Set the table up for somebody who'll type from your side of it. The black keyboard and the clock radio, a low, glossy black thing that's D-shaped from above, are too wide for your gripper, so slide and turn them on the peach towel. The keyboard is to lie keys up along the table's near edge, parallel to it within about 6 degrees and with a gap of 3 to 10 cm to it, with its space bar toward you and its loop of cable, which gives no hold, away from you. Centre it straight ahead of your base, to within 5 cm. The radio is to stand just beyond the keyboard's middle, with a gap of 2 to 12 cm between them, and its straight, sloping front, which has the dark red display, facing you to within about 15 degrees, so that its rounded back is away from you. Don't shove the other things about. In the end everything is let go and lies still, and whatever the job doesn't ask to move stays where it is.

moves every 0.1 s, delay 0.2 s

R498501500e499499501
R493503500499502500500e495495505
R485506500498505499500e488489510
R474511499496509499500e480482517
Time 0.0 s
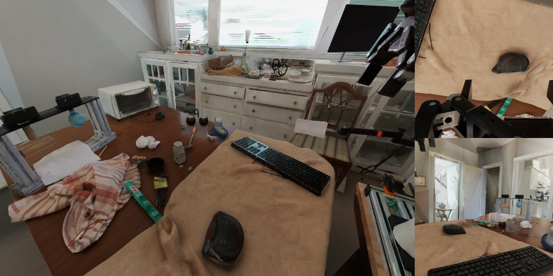C532 R570527327480598504464497407088e696482288

R463516498495512499500e471476524
R453521496494515498500e460470531
R445527494493518497500e450467535
R438533492493520496500e439466538
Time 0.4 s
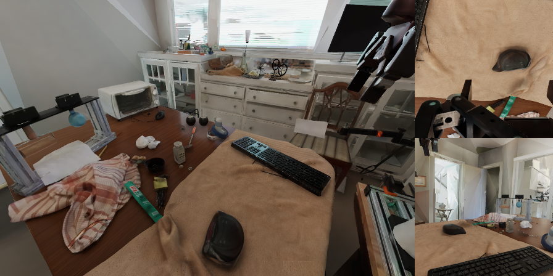C532 R564531327480598503456494410088e692479292

R433540490493522494500e428467539
R430548487493524493500e419471537
R429557483494525493500e411476534
R430565479495526493500e406483529
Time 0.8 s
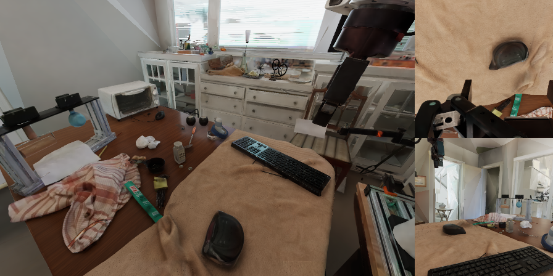C532 R549542324483598499439489422088e678471300

R433572475496527492500e403491524
R437578472497527492500e402499518
R442582470498527492500e402507511
R449585469499527493500e405515504
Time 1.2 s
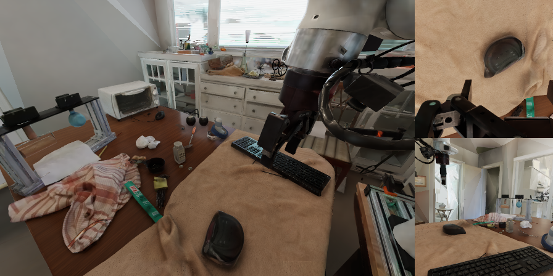C532 R531562316488599497420489441088e654466308

R456586469500526494500e410521499
R463585469501524494500e417526494
R470580471502522495500e426529490
R476574474503520496500e435530487
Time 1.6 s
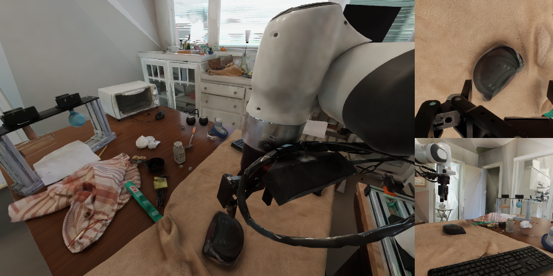C532 R519589306495600496407494464088e629469310

R481565478503517497500e445529486
R485554482503514497500e455527487
R487541487503511498500e466522489
R489526493503508499500e477516492
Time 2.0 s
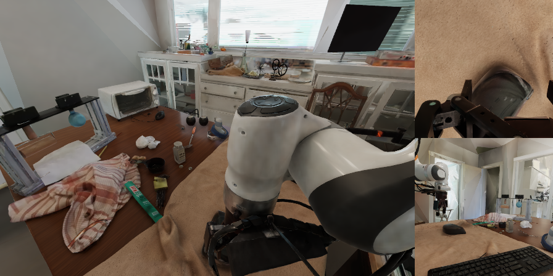C532 R514612297499600498402499482088e610476308

R490512498502505500500e487509495
R491503501502503501500
R493498503
R494497502
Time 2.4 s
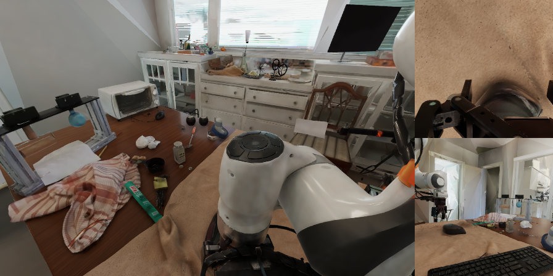C532 R513621294501600499401501489088e603481306

R495497502
R496497501
R497498501
R498499501
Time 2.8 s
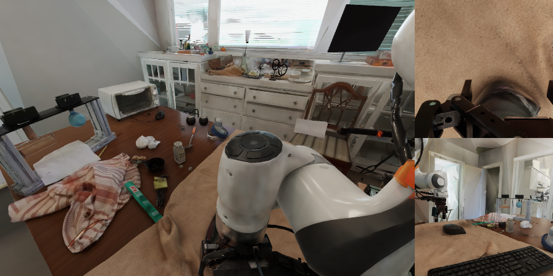C532 R512621294500600499400500490088e603481305

hold
hold
hold
hold
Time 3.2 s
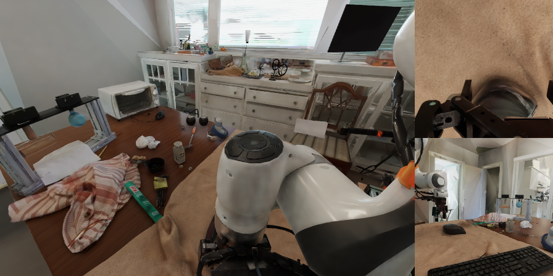C532 R511620294500600500400500491088e603481305

hold
R501514499500500499494
R501527499500500499494
R500538499
R498545499
R496536502
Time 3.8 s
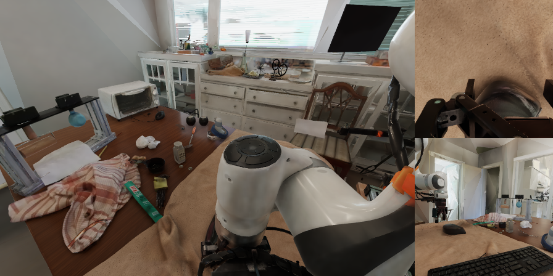C532 R512624295501600500400501491082e601483305

R495524504
R494510509
R494500512
R494496516
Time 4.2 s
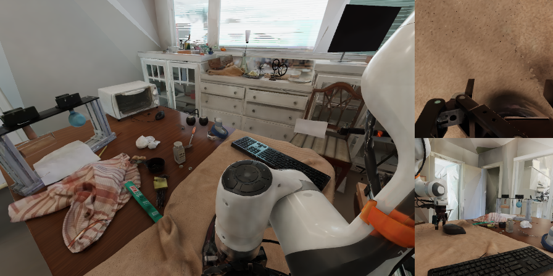C532 R512635295502600501400502491082e595488304

R495495519
R503496520499495501500
R509497520499490501500
R516497522499486501500
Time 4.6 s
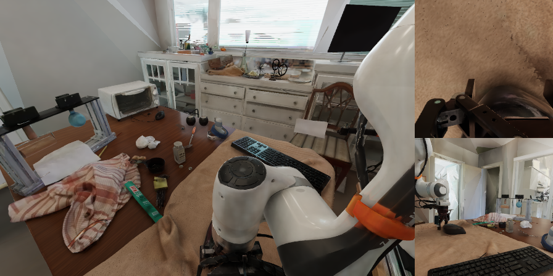C532 R511635299501600501400501492082e594488305

R523497523498484500500
R529497529498482500500
R533496534498480500500
R534496538499479500500
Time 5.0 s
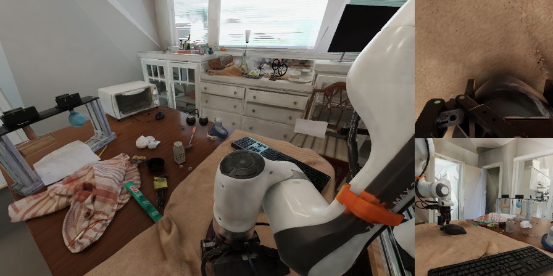C532 R511635304500600501402500481082e595488308

R534496539499479500500
R531495538499479500500
R529494537499479500500
R527494538499479500500
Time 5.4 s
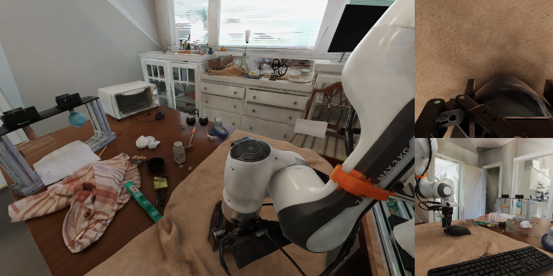C532 R517635314500600501408501462082e597486313

R525495539499479500500
R522495540499479500500
R520496541499479501500
R518496540499479501500
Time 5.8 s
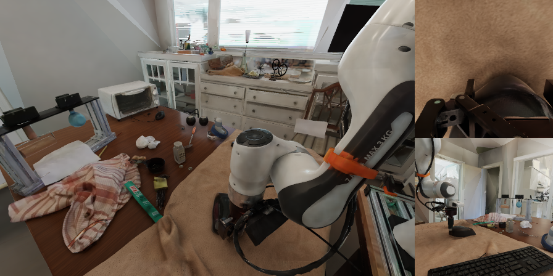C532 R521635323501600501416501446082e599484318

R516496541499479501500
R513496541499478501500
R510495541499478501500
R506495540499478500500
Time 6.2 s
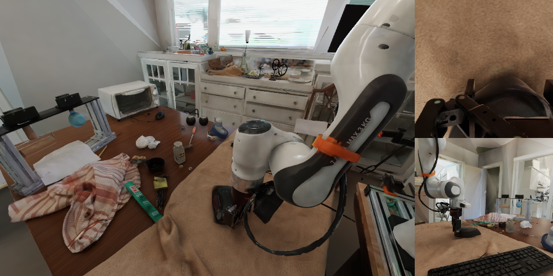C532 R525635335501600500430501429082e601484324

R502495540500479500500
R498496540500479500500
R495497541499479500500
R492499541499478500500
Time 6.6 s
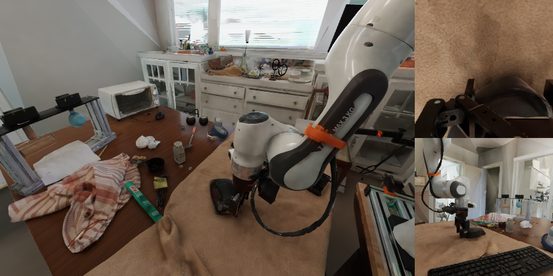C532 R526634346500600501446501416082e603484330

R489501541499478500500
R486502540499478500500
R483502538499478500500
R481501535499480500500
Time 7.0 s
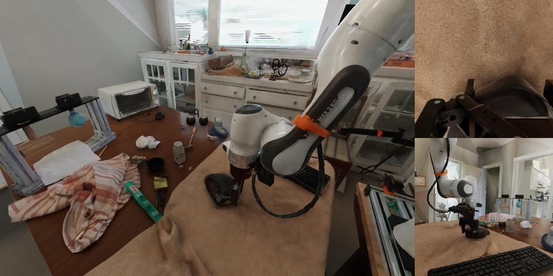C532 R525633357500600501464501407082e604485335

R480501531499482500500
R481501526498484501500
R484501518498488501500
R486501515498490501500
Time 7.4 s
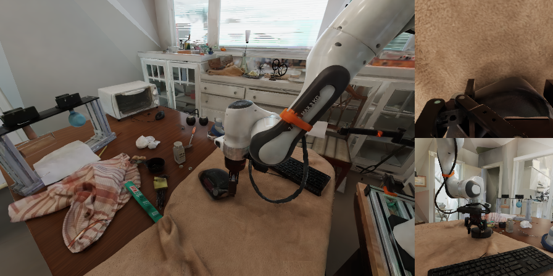C532 R521634366501600501482502402082e602488339

R486500513499491501500
R486500513499492501500
R486500512499492502500
R486500512499492502500
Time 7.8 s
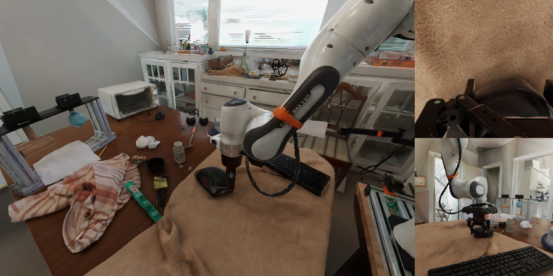C532 R519634370502600501490501401082e602490342

R486500512499492502500
R486501512499493501500
R488501509499494501500
R490501507499496502500
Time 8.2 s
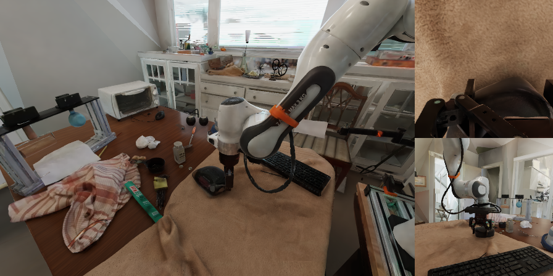C532 R517634372501600501496501400082e601492343

R491500505498497502500
R492500505498497502500
R493500505499498502500
R493500504499498502500
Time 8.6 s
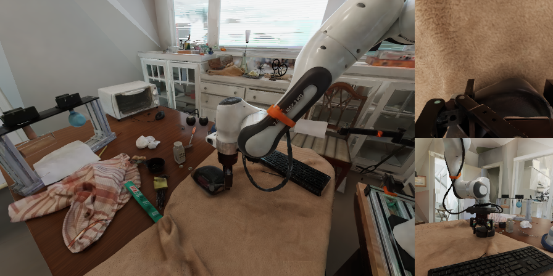C532 R516634373502600501498501400082e600493344

R493500504
R495500503
R497500502
hold
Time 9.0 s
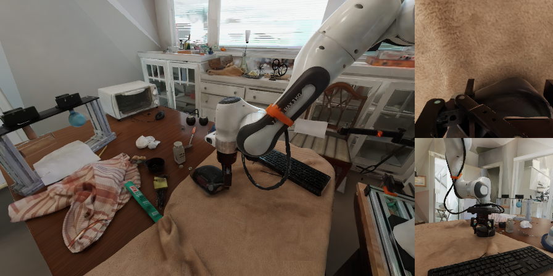C532 R515634374501600500500500400082e601493345

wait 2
R502477500
R504454500
R507442499500506500500
R512436497500512499500
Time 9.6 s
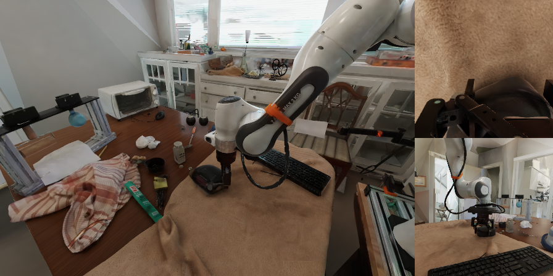C532 R514633375500600500500500400082e601493345

R514440494499520499500
R517448491498524498500
R517460490498527498494
R515468491498528498494
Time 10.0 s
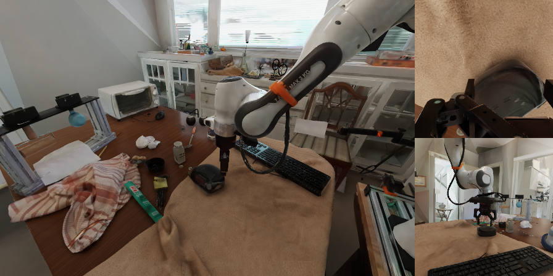C532 R513617378498600502489501401082e606487342

R509478496498529498494
R503484500498529497500
R495490505498529497500
R488494509498529497500
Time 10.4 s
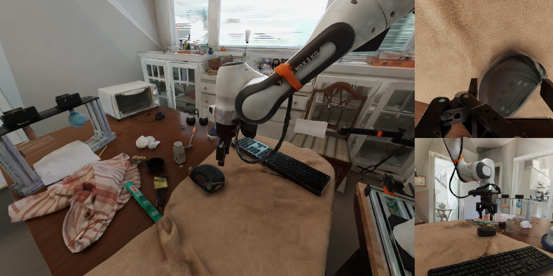C532 R513608380498600502464501407075e609483339

R483498511497529498496
R480501512497529498500
R478503513497528498494
R477503513497528498500
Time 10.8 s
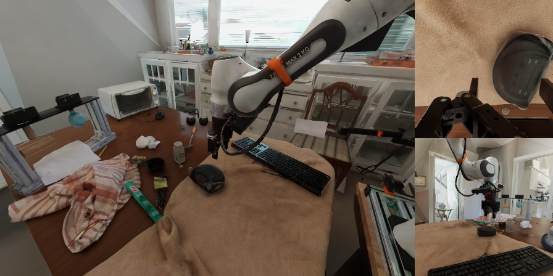C532 R509606386498600502440501420072e607485340

R476502513497529498500
R476502513497529498500
R476501513497529498500
R476502512497528498500
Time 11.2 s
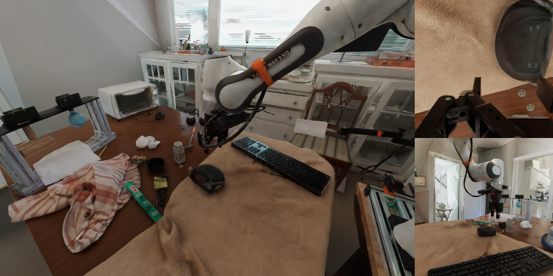C532 R502606393498600502421500438068e601491343

R478505510497528498500
R479509508497528498500
R485517503497527498500
R489521498497523498500
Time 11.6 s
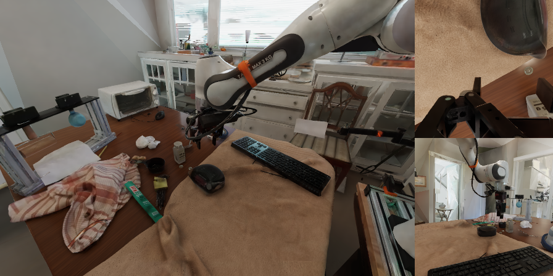C532 R496607400498600502408499462068e596498345

R494520494498518498500
R497517492498512498500
R498513491498508499500
R498510491498506499500
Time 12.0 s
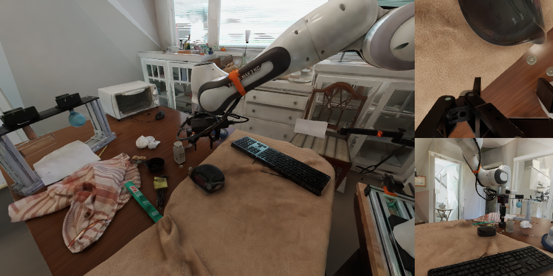C532 R493613402499600502402500481068e592505346

R498509491498504500500
R498508491499504500500
R498509491499503500500
R499509491499503500500
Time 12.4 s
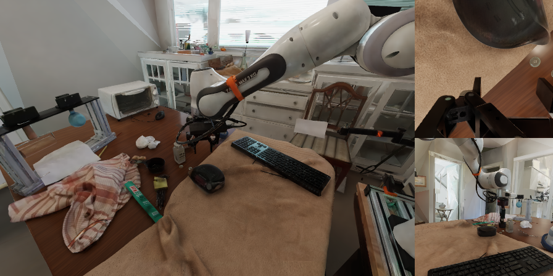C532 R493617402500600501401500484068e590507347

R499507491499503500500
R499504492499503500500
R499501492499503500500
R499499492499503500500
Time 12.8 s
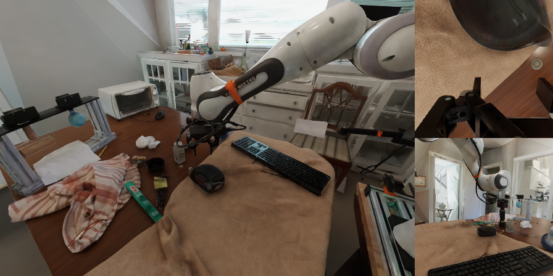C532 R492620402500600501401500484068e590508347

R499498491499503500500
R500498491499503500500
R500498492
R501498494
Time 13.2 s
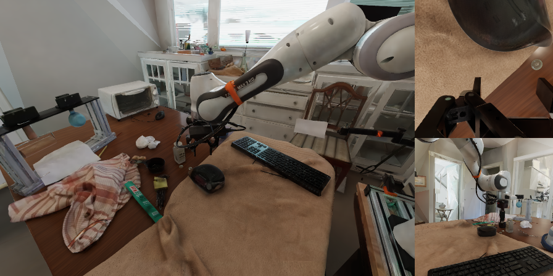C532 R492620402500600501401500485068e589509347

R503498497
R504498499
R504499499
R504499499
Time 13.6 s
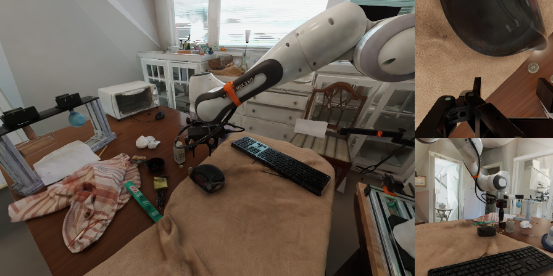C532 R491620400500600501401500486068e589509346

R503499498
R503499498
R503499498
R502499498
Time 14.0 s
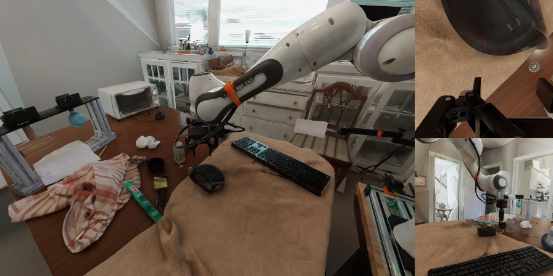C532 R492620400500600501401500487068e589508346

R501499499
hold
hold
hold
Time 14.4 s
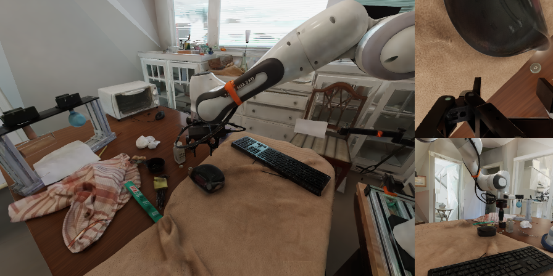C532 R492620400500600500401500487068e589508345

hold
R495507501499497500488
R490513502499494500488
R486520503500491500491
R481525505500489500500
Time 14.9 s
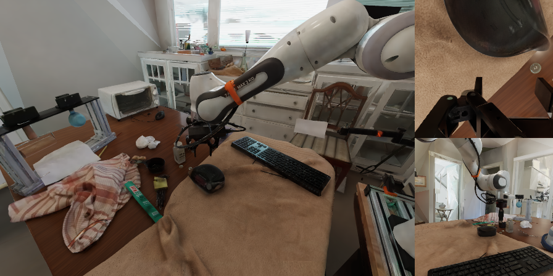C532 R492620400500600500401500486061e589508346

R482535507500491500500
R485542509500493500500
R488536508501495500500
R489527507501496501500
